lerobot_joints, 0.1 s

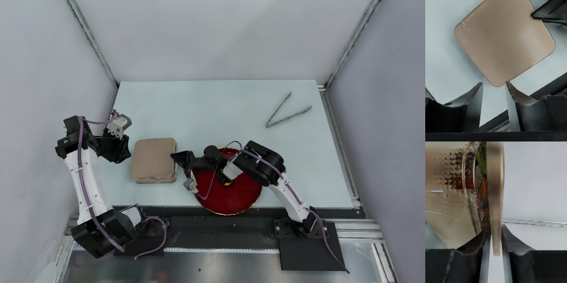R joints 54 135 63 66 -37 -94, 271 199 75, -2 100 -9, -2 9 100, 13. L joints 28 64 68 -71 34 54, 223 348 220, 55 -34 -76, -53 -85 0, 30. Camera -169 6 959, 51 3 -86, 2 -100 -2
{"right_j1.pos": 53.8, "right_j2.pos": 134.6, "right_j3.pos": 62.5, "right_j4.pos": 65.7, "right_j5.pos": -36.8, "right_j6.pos": -94.3, "right_grip.pos": 15, "left_j1.pos": 27.9, "left_j2.pos": 64.4, "left_j3.pos": 68.3, "left_j4.pos": -71.5, "left_j5.pos": 33.9, "left_j6.pos": 54.1, "left_grip.pos": 35}

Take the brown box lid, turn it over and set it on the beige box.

{"right_j1.pos": 53.3, "right_j2.pos": 134.0, "right_j3.pos": 62.4, "right_j4.pos": 65.0, "right_j5.pos": -36.9, "right_j6.pos": -94.5, "right_grip.pos": 0, "left_j1.pos": 27.9, "left_j2.pos": 64.4, "left_j3.pos": 68.3, "left_j4.pos": -71.5, "left_j5.pos": 33.9, "left_j6.pos": 54.1, "left_grip.pos": 35}
